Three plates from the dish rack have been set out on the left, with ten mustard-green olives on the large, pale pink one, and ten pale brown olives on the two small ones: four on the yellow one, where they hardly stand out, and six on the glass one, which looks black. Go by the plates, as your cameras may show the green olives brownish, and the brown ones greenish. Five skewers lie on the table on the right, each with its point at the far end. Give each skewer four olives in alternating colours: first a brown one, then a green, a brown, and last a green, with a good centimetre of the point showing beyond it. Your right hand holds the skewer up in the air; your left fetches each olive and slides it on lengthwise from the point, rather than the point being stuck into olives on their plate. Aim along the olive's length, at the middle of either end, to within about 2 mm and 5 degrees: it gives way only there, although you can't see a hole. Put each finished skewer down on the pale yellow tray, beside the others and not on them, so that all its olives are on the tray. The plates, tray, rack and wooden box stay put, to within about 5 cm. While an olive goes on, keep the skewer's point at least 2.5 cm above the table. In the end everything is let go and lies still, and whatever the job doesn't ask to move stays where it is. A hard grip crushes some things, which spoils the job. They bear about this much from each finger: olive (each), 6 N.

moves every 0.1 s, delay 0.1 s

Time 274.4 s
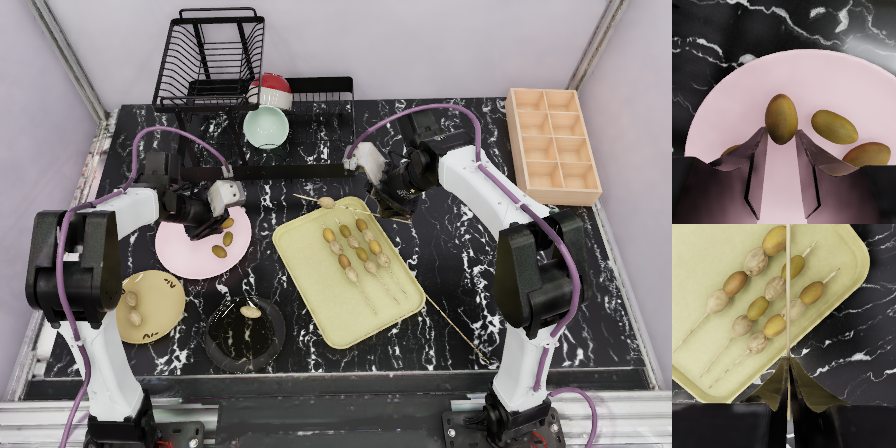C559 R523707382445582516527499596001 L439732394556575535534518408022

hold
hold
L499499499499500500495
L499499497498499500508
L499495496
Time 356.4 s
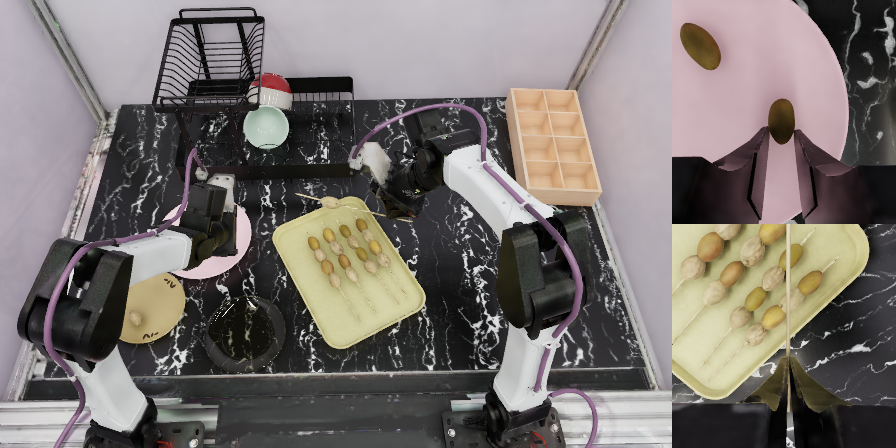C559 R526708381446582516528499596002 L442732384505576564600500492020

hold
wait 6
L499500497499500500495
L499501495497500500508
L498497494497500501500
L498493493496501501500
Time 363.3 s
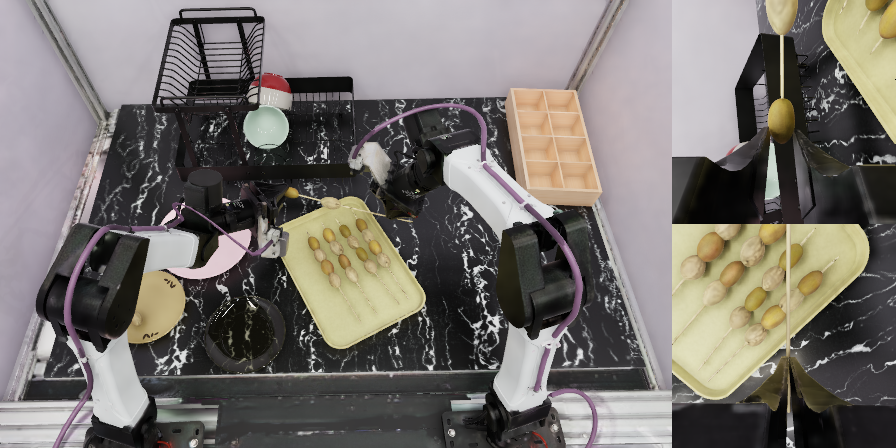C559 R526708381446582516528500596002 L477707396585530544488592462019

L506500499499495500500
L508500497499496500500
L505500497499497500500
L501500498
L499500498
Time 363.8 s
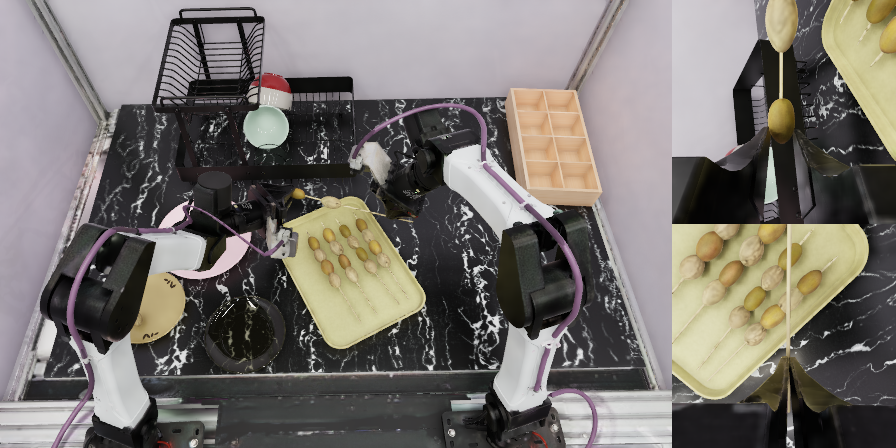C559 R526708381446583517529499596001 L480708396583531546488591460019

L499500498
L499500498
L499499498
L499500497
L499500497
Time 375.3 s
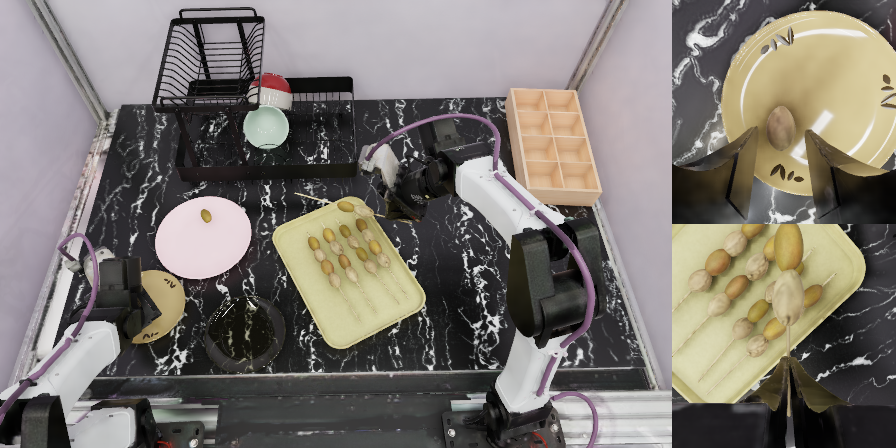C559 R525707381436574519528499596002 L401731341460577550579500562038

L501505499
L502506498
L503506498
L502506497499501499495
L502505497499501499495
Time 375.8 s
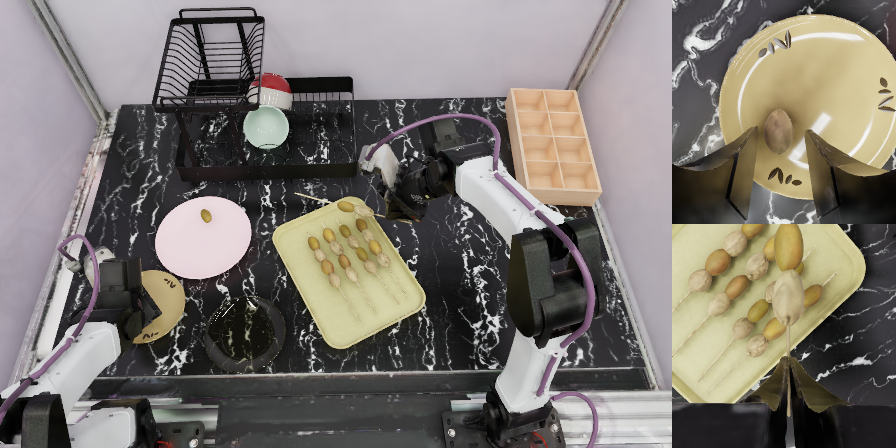C559 R525707381436574519528499596002 L401731342460576551579500562038

L501503499499501499495
L502501500500501500495
L501501500500501500495
L500500499500500500495
L499500499500500500495
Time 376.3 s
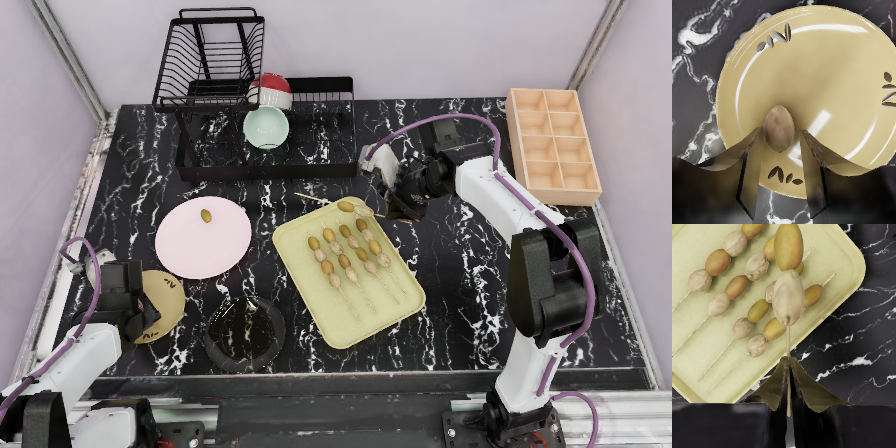C559 R525707381436574519528499596002 L402732341461577551579499561029

L500499500500500500495
L500499500500501500495
L500499500500500500495
hold
hold
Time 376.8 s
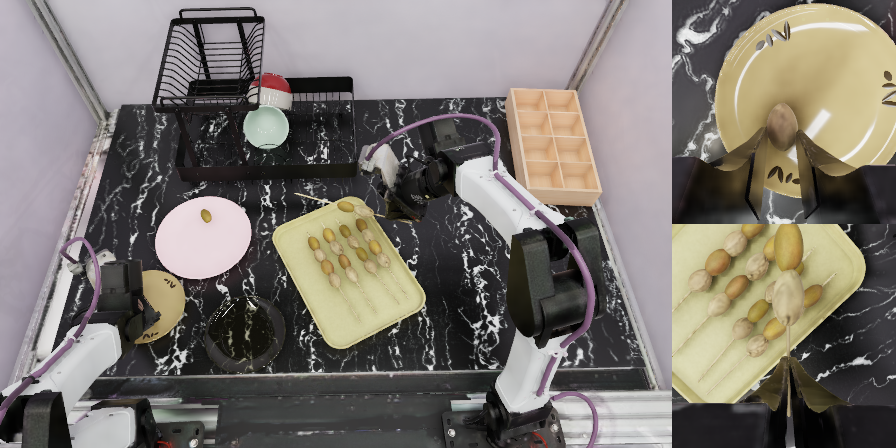C559 R525707381436574519528499596002 L402732341462577551579499561022

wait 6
L500500497498500501495
L500501494497500500495
L500497492496500501495
L499492491495500501508
L499483496496503502500
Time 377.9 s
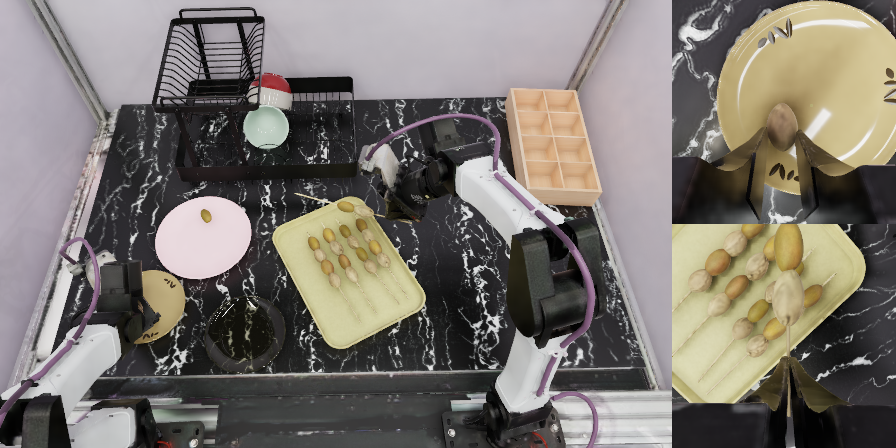C559 R525707381436574519528499596002 L402732340462578550579500561021

L499473503498505504500
L505466516498514508500
L512466524497522511500
L524471533494535516500
L531477538492543521500
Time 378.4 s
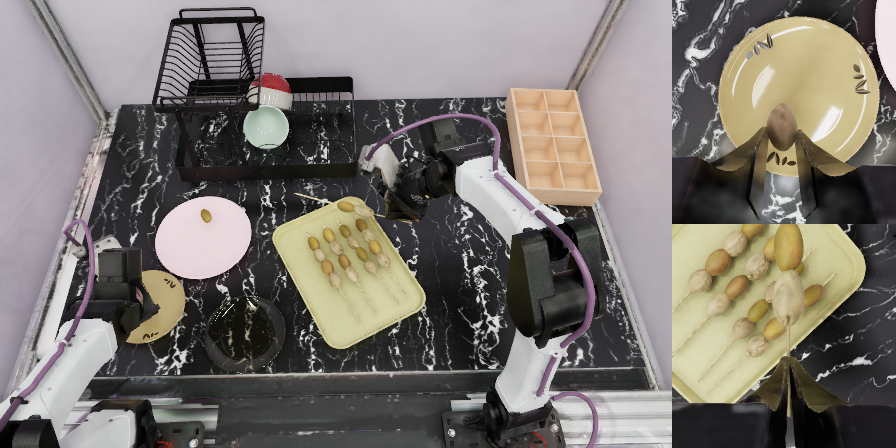C559 R525707381436574519528499596002 L405723344465576554587505549021

L539481544492550525500
L543481550495554527500
L547478556502556528500
L551475560506558527500
L556473561512559526500
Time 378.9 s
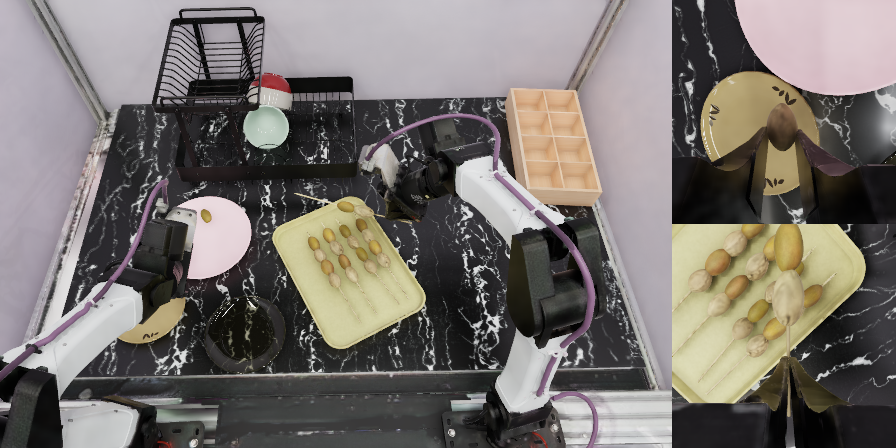C559 R525707381436574519528499596002 L421718358481575563594533488021

L559471563515561525500
L563470562520561522500
L565468561523562520500
L568467558527563517500
L571466555530564514500
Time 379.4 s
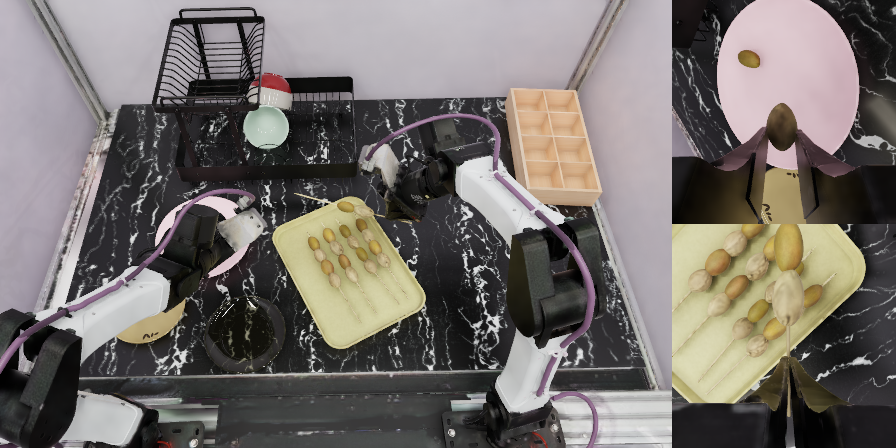C559 R525707381436574519528499596002 L440715375512566574553559439021

L570466552532563510500
L568467549533562507500
L559467547532556503500
L554468543531552500500
L547471534527544497500
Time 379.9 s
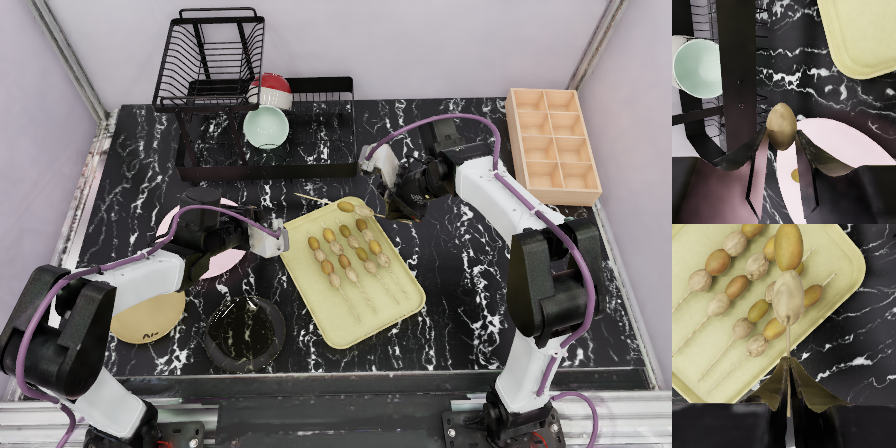C559 R525707381436574519528499596002 L460712390554552566501578437021

L542474525524538496500
L533480513518529496500
L527483506514522496500
L519486503511515496500
L514487503508511496500
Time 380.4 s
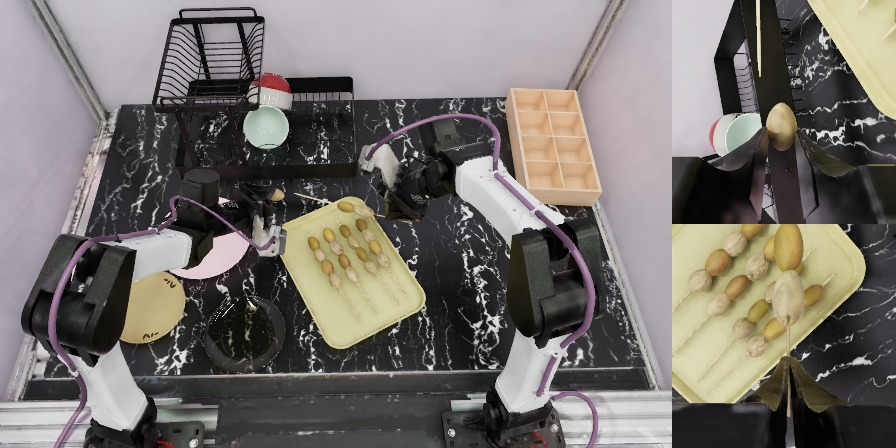C559 R525707381436574519528499596002 L471709396576541551483588455021

L510488505507508497500
L507490505505506497500
L506490506505504497500
L505491506504504497500
L504492505504503498500
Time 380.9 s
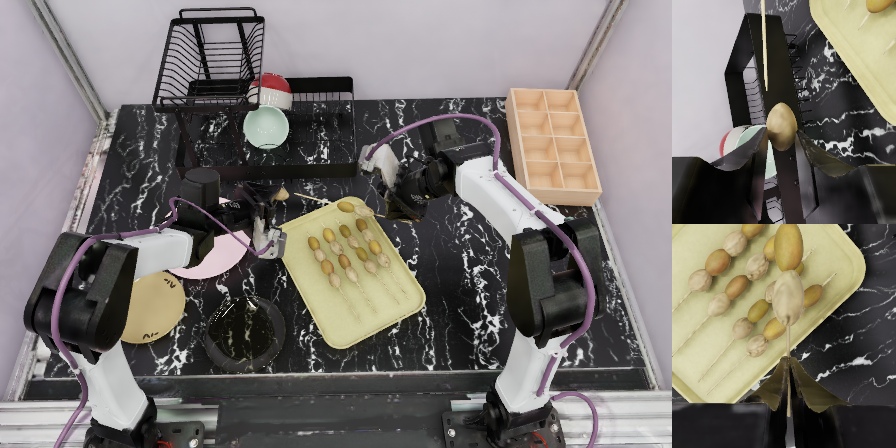C559 R525707381436574519528499596002 L473708396579538548482590459021

L502494503503502498500
L501496501
hold
hold
L499503500
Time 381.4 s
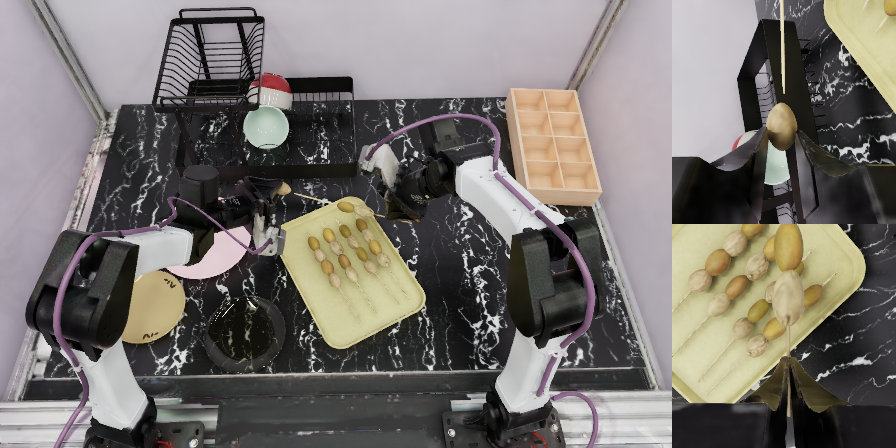C559 R525707381436574519528499596002 L474705397581534547483592464021

L499503500
L499503500
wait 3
L501501499
L503501498
L504501498499501501500
L506501497
L506501497
L505501498
L503501499
L504501499
L504501498
L503501498
L503501498
L502501499
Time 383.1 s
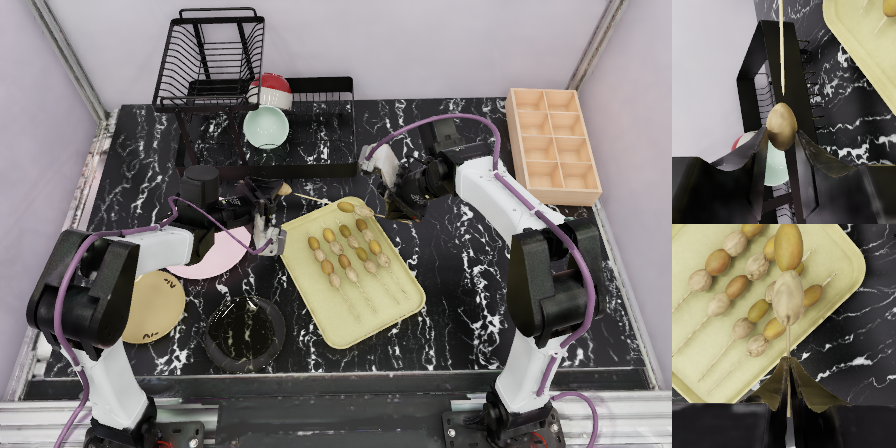C559 R525707381436574519528499596002 L474706397581534547483591463021

hold
hold
hold
hold
hold
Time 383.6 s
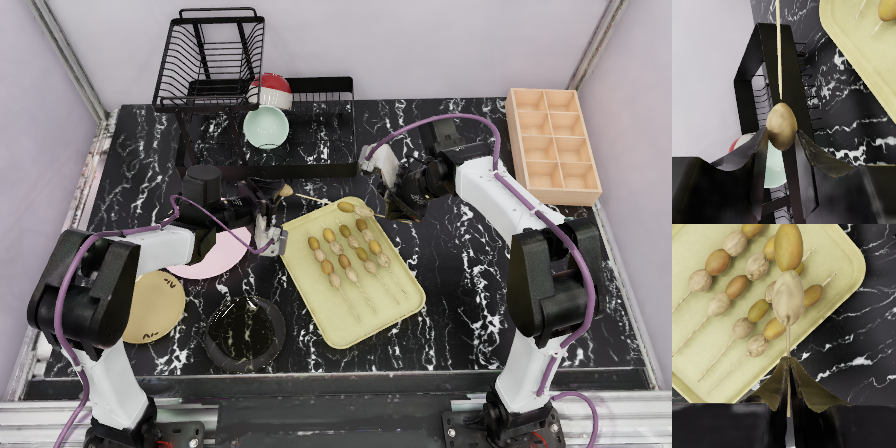C559 R525707381436574519528499596002 L475706396581535546482591462021

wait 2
L505499498501501499500
L508499496501502499500
L510498495
L510497497
L509497499502499499500
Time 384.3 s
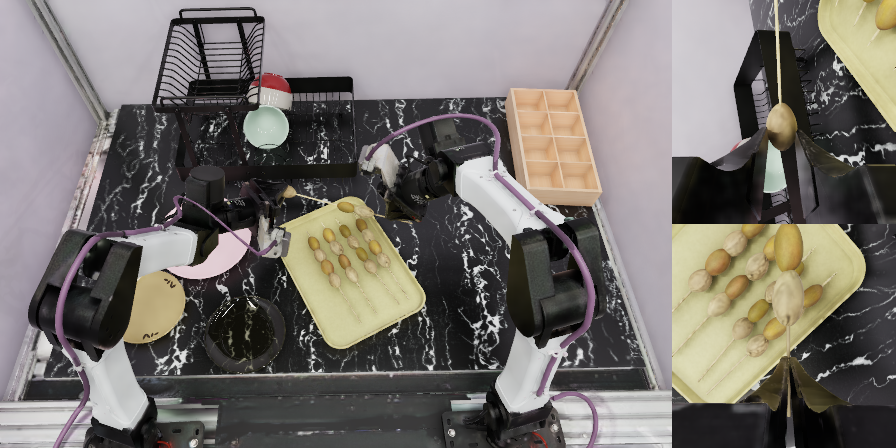C559 R525707381436574519528499596002 L477706395582536545481591462021

L508496501502496499500
L513497498502496498500
L516499494501497498500
L512500494500498498500
L507499496501499497500
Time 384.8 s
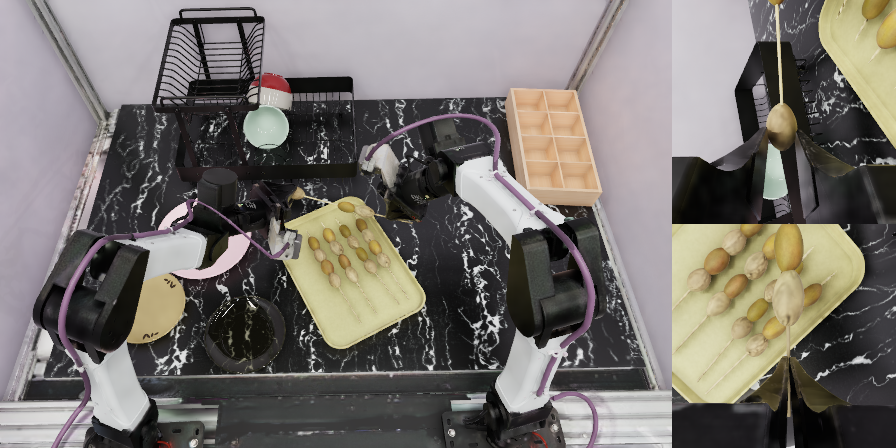C559 R526707381436574520528499596001 L482706394581536546480591463021

L502499498501499497500
L500499499501499497500
L500499498501499497500
L500499498
hold
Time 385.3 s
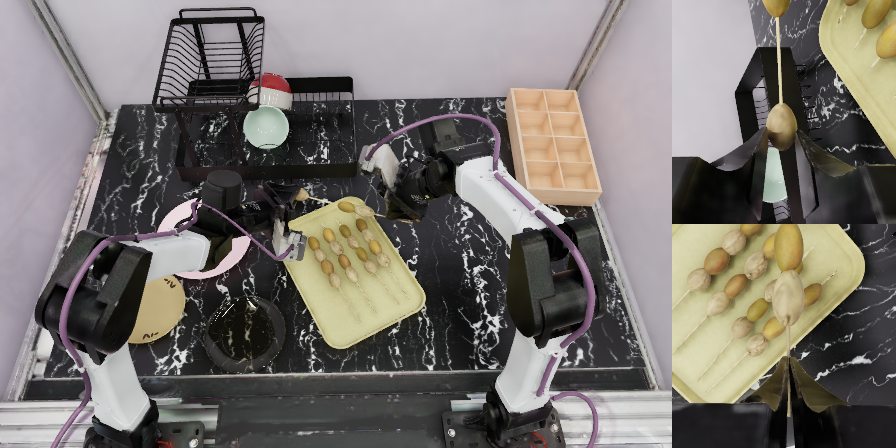C559 R526707381436574520528499596001 L483706394581536547481591463021

hold
hold
hold
hold
hold
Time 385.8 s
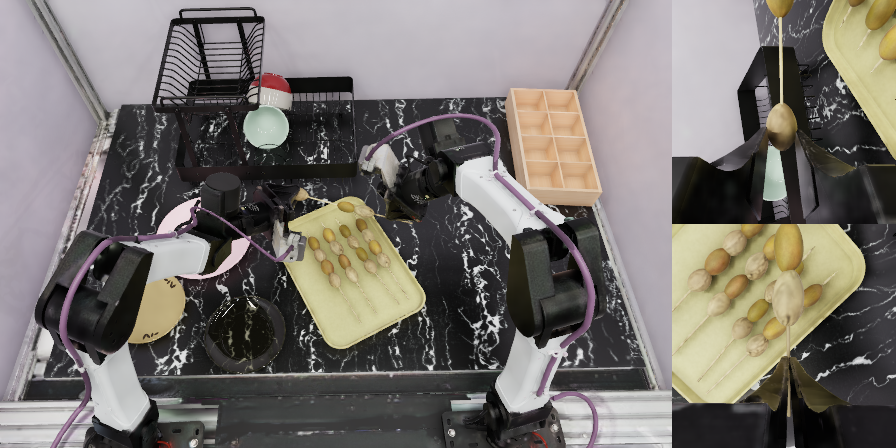C559 R525707381436574519528499596001 L483706394581534548484592463021

L503500500500499501500
L505500501500498501500
L512500499
L517500497500497500500
L526501494
L533501492500499500500
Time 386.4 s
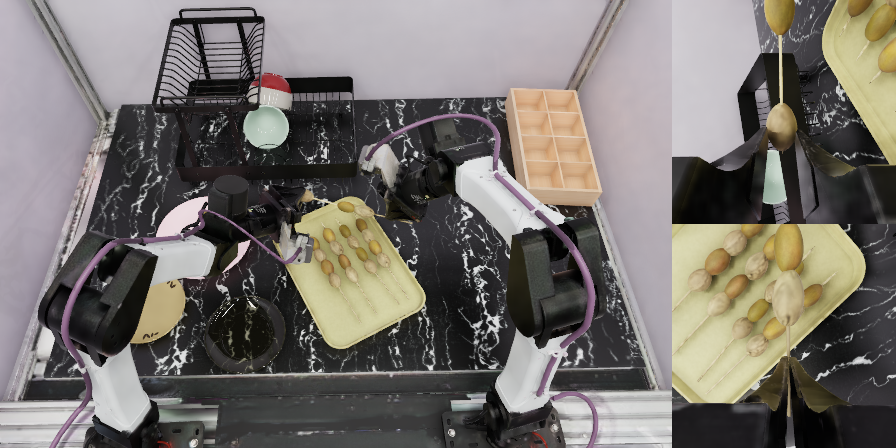C559 R525707381436574519528499596002 L486706392580534549483591463021

L533501492500501500500
L530499493
R499499503 L522498498499501499500
R499499504 L517498500
R499499504 L510497500499500499514
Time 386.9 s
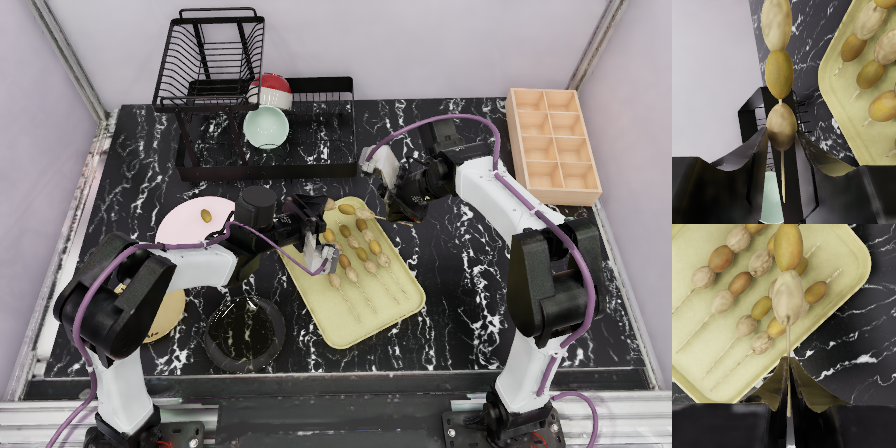C559 R526708380436575518528500596002 L497707388580535548483591463021

R499499504 L505496499499500500512
R499499504 L497495494498497500509
L490494491497495501500
R499500500 L477496488493488501500
L466497486489482501500
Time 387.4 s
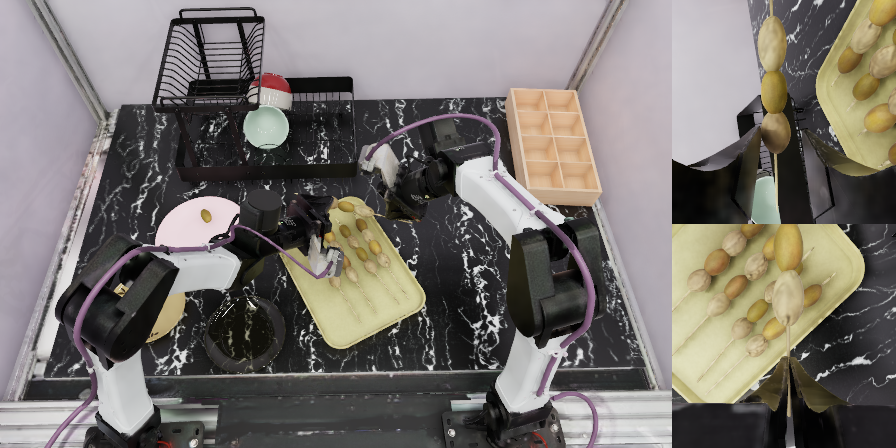C559 R525707381436574520528499596002 L498707386580534548484591462034

R499500500500500501500 L450505492483472500500
L438512499479464500500
R499500500500500502500 L426520508474456497500
L418526512471450495500
R500501499500499503500 L414527515471445491500
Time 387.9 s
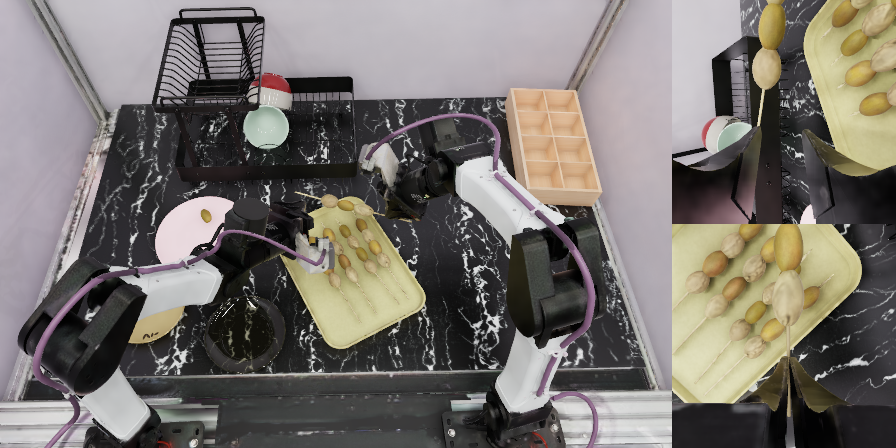C559 R525707382435574520528498596002 L484706384564542565502583445033

R501501498 L416526513471443489500
R502501499 L429518511475443484500
R503499500 L439509512479442481500
R502498501 L447506512484442477500
R502498501 L450510510485442476500
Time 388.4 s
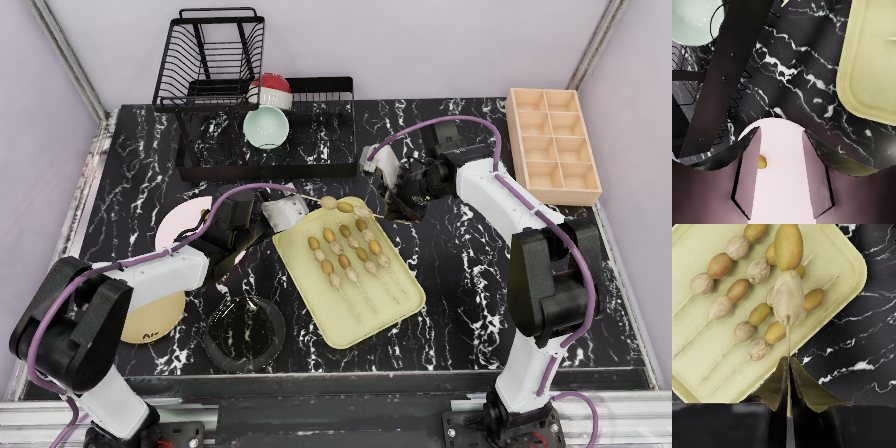C559 R525708381434572519527500596002 L460713390526556579553560440033

L449514509488442474500
L449514509491441473500
L449511510496441472500
L450509510500441472500
L452509509503444475500
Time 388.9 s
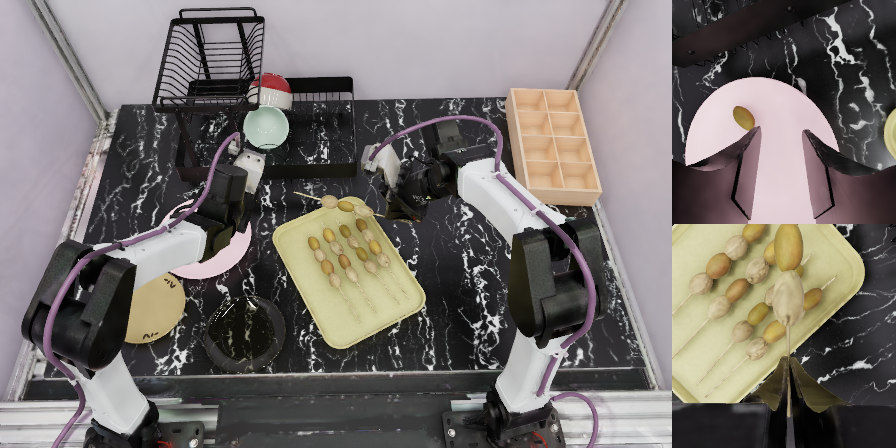C559 R525707381433572520527499596002 L445716395494561579595529485033

L454510509505447477500
L461511506505456483500
L467513504505463487500
L475512501503473493500
L481510500501480497500
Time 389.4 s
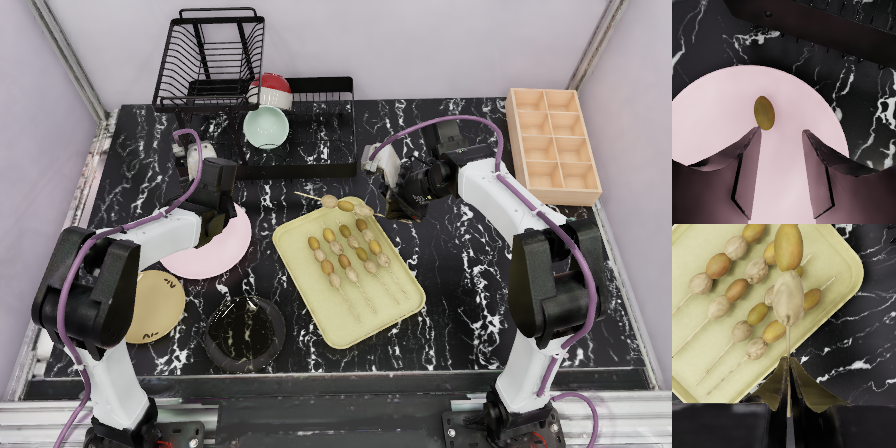C559 R525707381433572520527499596002 L434721398471562573593501536033

L484505500500487500500
L485501500499491502500
L486498500498493503500
L486498499498494504500
L486498499497495504500
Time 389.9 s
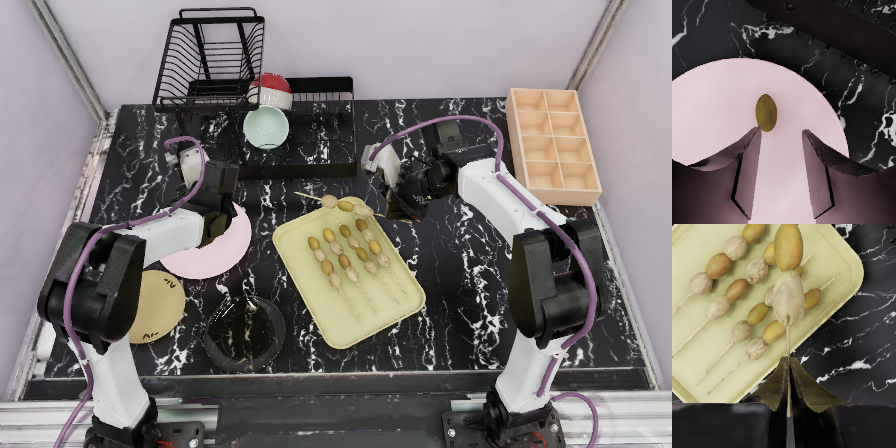C559 R525707381433572520527499596002 L433724398467562571589496545033

L486499499497495504500
L488500499497496504500
L491501498498497503500
L495502497498499502500
L498501498
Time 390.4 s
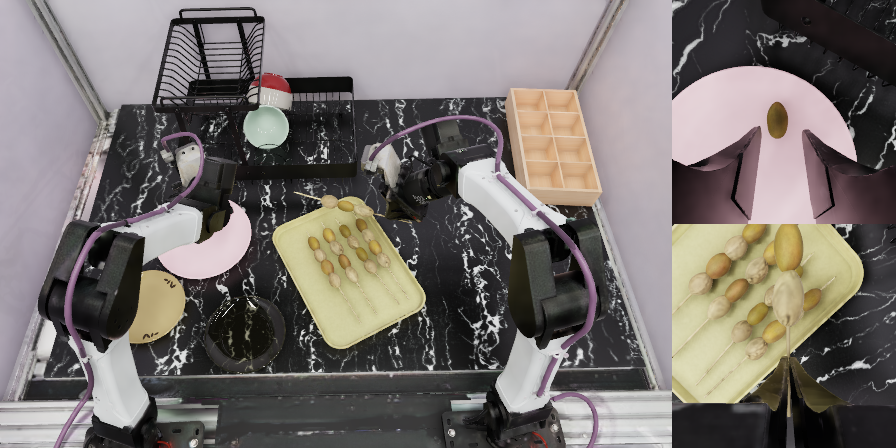C559 R525707381433572520527499596002 L430723399462562569587499549033

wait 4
L501500501
L501501502502500500500
L501505502
L502508502
L501513501
